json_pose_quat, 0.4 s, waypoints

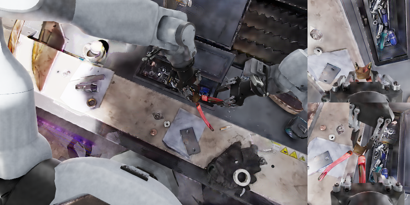R 439 -144 99, -8 41 -91, 98 20 0, 47. L 418 -72 83, -14 -45 -88, 96 -29 0, 36. Camera 144 -30 773, 27 12 -96, 40 -91 0
{"right": {"position": [0.439, -0.144, 0.099], "rotation": [0.163, -0.619, -0.757, -0.135], "gripper": 0.047}, "left": {"position": [0.418, -0.072, 0.083], "rotation": [0.146, 0.779, 0.578, -0.195], "gripper": 0.036}}

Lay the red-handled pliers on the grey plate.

{"right": {"position": [0.437, -0.138, 0.085], "rotation": [0.165, -0.618, -0.757, -0.133], "gripper": 0.046}, "left": {"rotation": [0.146, 0.778, 0.578, -0.196], "gripper": 0.021}}
